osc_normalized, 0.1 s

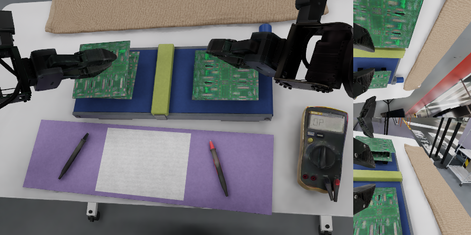R 522 -155 153, 40 72 -57, 1 -62 -78, 31. L 510 75 153, 44 -70 -56, 2 -61 79, 31. Camera 156 -200 752, 34 18 -92, 7 -98 -17

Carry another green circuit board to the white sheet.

[0.003, 0.086, -0.002, 0.000, 0.000, 0.000, 0.34, -0.002, 0.086, 0.000, 0.000, 0.000, 0.000, 0.34]
